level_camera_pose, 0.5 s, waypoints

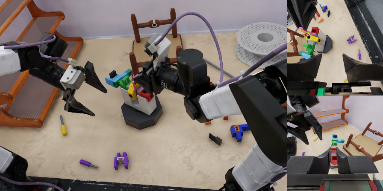R -94 508 553, -80 2 59, 59 -1 80, 17. L -223 549 510, 80 55 -24, -42 23 -88, 77. Camera 701, -12 73 68, 99 16 0
R476627388420502559559499580017 L444637378580555476458523412077

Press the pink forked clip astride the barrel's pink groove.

R477628389420503560560500580001 L444637377580555476458522412077
